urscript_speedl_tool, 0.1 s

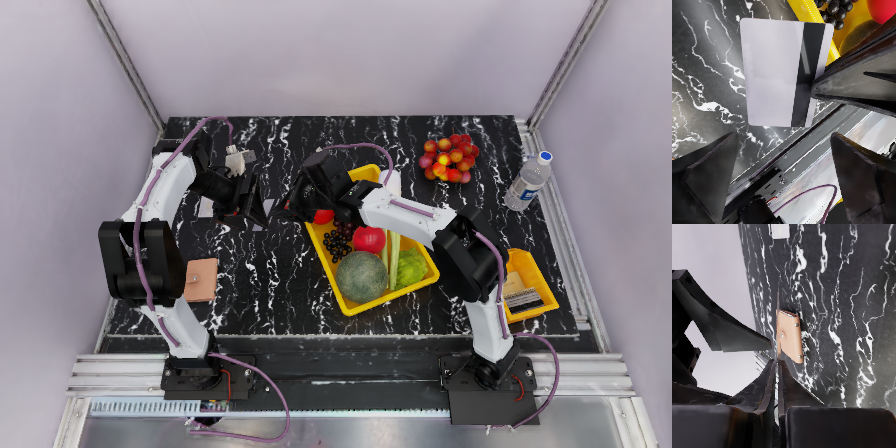R -148 805 504, -75 56 35, 57 82 -8, 1. L -198 807 476, 60 80 5, 78 -57 -25, 75. Camera 963, -1 86 50, 100 1 0

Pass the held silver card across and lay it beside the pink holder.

speedl(in_tool([0.000, 0.000, 0.000, 0.00, 0.00, 0.00]), a=5) # right
rq_move(255) # right
speedl(in_tool([-0.001, 0.001, 0.018, 0.00, 0.00, 0.00]), a=5) # left
rq_move(36) # left
